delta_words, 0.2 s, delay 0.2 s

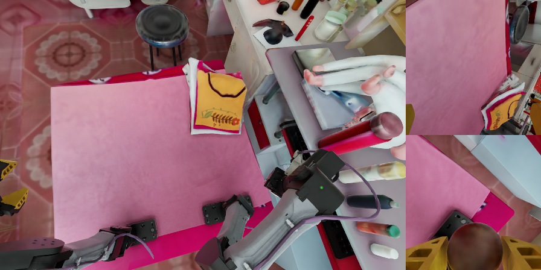R 308 578 31, 23 97 4, 80 -17 -58, 40. L -449 572 49, 22 65 73, 11 -75 65, 93. Camera 776, 10 94 32, 99 -11 0

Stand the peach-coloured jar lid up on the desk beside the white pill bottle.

R right 50 up 42 near 42 tipaway 3 cw 5 tipright 13 close 40 L right 0
